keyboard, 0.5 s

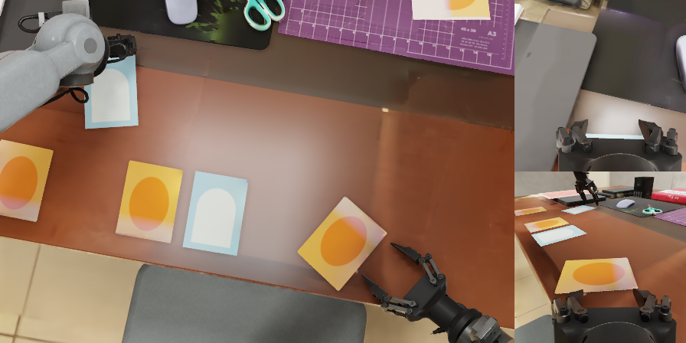R 212 1282 140, -65 44 62, 69 0 72, 76. L -277 1284 539, -2 91 42, 100 -1 8, 76. Camera 1301, 0 97 23, 100 0 0

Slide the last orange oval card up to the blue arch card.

R> d1 f11 x1 L> d1 f10 w1 x1
